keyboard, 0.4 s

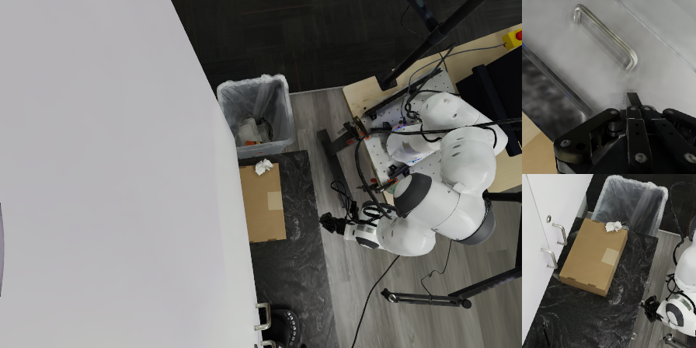R 265 1244 -111, -76 62 21, 34 65 -69, 0. Camera 1367, 0 100 8, 100 0 0

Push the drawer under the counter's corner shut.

> d20 r11 w4 i3 q3 l4 z40
